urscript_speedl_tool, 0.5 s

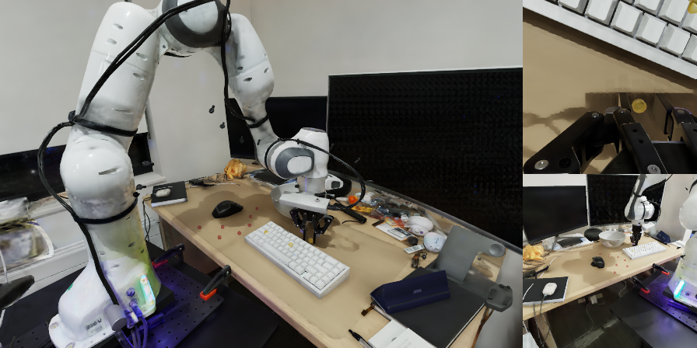R 138 484 728, -2 100 -1, -86 -1 51, 30. Camera 503, -1 34 94, 100 4 0

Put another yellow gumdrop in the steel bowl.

speedl(in_tool([-0.001, 0.000, 0.000, 0.00, 0.00, 0.00]), a=5)
rq_move(175)
